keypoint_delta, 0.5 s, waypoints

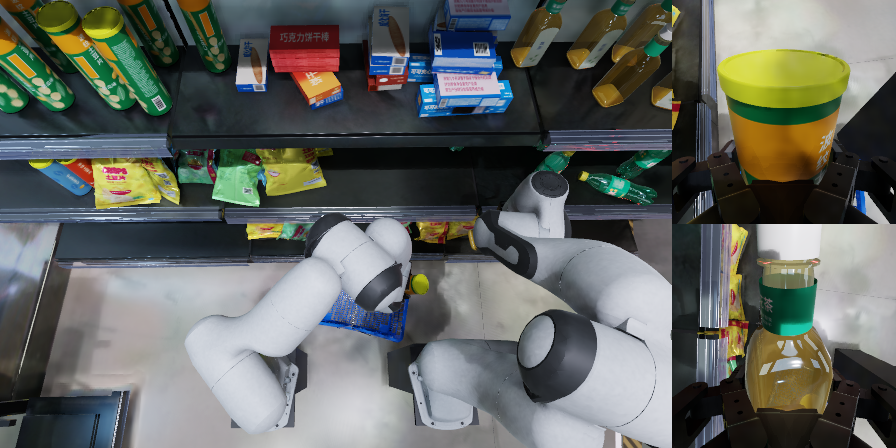R 465 998 356, 12 99 2, 8 1 -100, 56. L 254 1335 280, 60 79 -10, -18 1 -98, 64. Camera 1150, 0 93 36, 100 0 0

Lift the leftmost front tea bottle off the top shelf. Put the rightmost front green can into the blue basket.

R521547509483501467467502538 L496592499474519532466521464
